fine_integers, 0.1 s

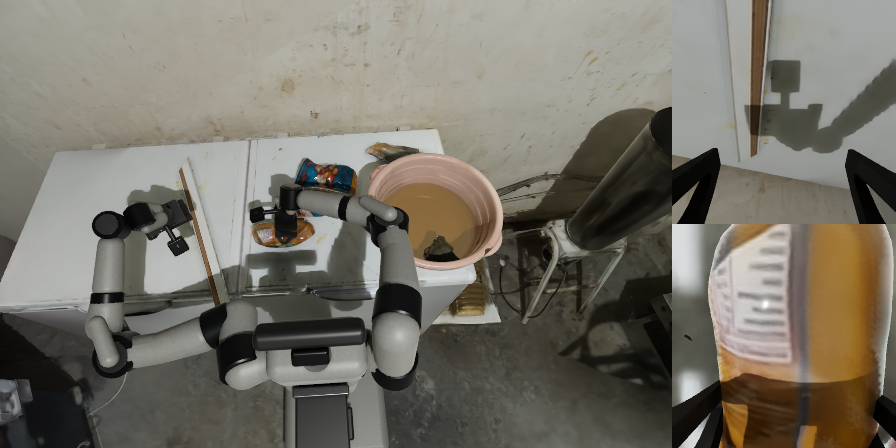R 421 113 54, -18 22 -96, 98 8 -16, 75. L 413 424 184, 36 19 -91, -47 88 0, 80. Camera -120 -45 1073, 48 -1 -88, -7 -100 -2
42103,11319,5425,-19596,-20770,-581,7502,41331,42393,18377,-6639,26520,1462,7952

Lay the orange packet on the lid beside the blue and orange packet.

42375,11598,5816,-19559,-20891,-862,3507,41342,42415,18400,-6625,26518,1474,7974
